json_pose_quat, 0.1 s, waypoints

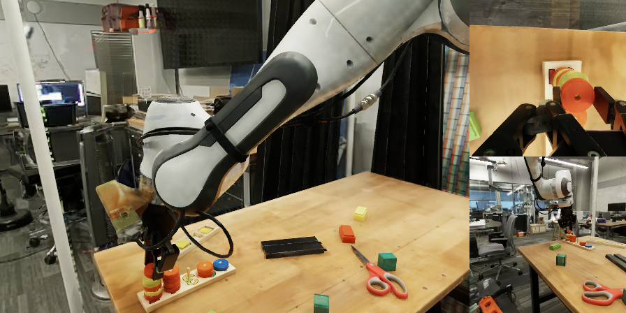R 636 192 81, 23 7 -97, 96 -17 21, 35. Camera 123 459 447, 70 -67 -25, -70 -71 -2
{"arm": {"position": [0.636, 0.192, 0.081], "rotation": [0.045, 0.756, 0.644, 0.111], "gripper": 0.035}}

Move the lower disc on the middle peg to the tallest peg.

{"arm": {"position": [0.634, 0.191, 0.081], "rotation": [0.050, 0.755, 0.644, 0.112], "gripper": 0.000}}
